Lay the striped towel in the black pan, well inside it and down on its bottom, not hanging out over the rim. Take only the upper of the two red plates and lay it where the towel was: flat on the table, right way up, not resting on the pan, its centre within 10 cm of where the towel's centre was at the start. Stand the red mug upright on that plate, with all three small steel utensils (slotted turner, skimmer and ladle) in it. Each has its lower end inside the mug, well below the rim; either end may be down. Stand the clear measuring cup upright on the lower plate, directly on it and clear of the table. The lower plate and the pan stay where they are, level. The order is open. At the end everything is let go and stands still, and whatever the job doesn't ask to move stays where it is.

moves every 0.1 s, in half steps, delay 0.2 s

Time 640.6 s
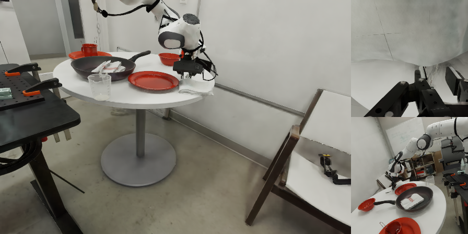C531 R523583489510587548401503515034e420479410

R514506507
R513506508
R512506507
R512506507
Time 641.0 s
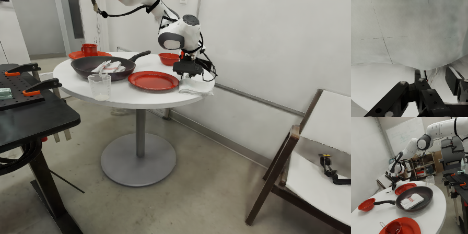C531 R523583489510587548401503514034e420479410

R511506505
R508506504
R507506503
R507506503
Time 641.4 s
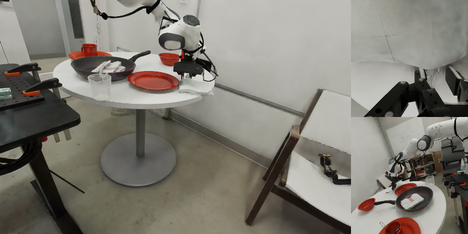C531 R523583489510587549401503514034e420481410

R507506503
R507506503501502497466
R506506501501502497466
R506506501499502498470
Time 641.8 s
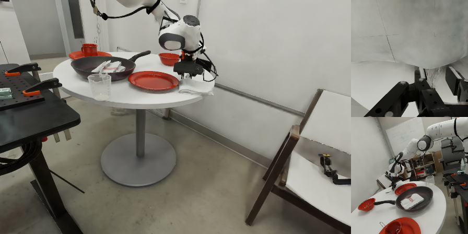C531 R524583490510587549401503514031e420481410

R504506499499502498479
R503506498499502498487
R501506497499502498487
R501506497499502498487
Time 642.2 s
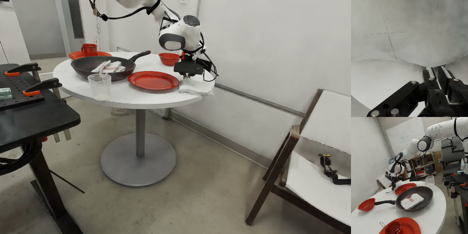C531 R524583490510586550401504515013e420482410

R501506497
R501506497
R501506497
R501506497
R501506497
R501506497
R501506497
R501506497
R501506497
R501506497
R501506497
R501506497
R493498507
R484490516
R473476532
R461462545
R456428546
R456396539
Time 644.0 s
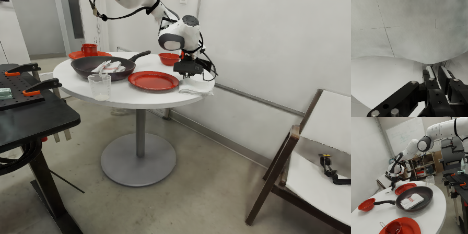C531 R523583493511586550401505515013e419480412

R445364529497506509490
R431348519497512517490
R407344512493518526490
R416384496491514523490
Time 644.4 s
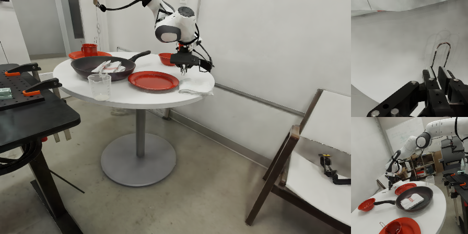C531 R518571502512586550401504516013e417471415

R401388492490516528490
R385392490489522534490
R370384496488526539490
R392404490490520528490
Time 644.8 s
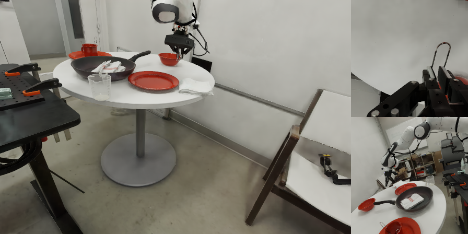C531 R508556507505588548403493523013e412455417

R398414488489518527490
R401430484489520527490
R396436485488522529490
R414444483491518523490
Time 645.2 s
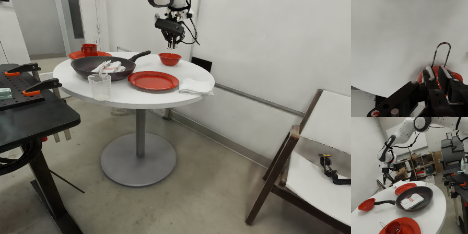C531 R495545511497590544408481533013e407443419

R410446488488518522490
R404448489488520525490
R393450494486522529490
R386452499487524531490
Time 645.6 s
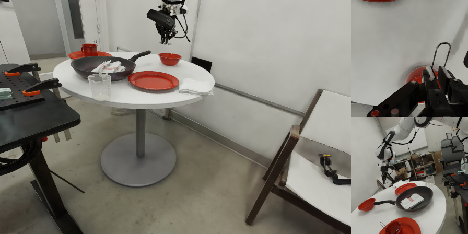C531 R485541513490591541413472542013e402438420

R384456498486524529490
R387460496486526529490
R387462496484526530490
R389462495484526530490
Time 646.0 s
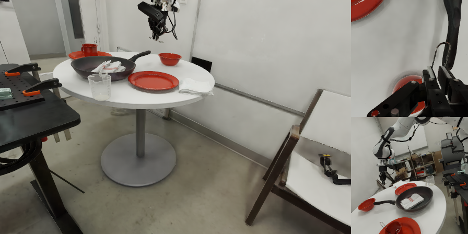C531 R470539518482591537423463552013e398434422

R391462496483524528490
R390462497483524528490
R390462497483526528490
R391462498483526528490
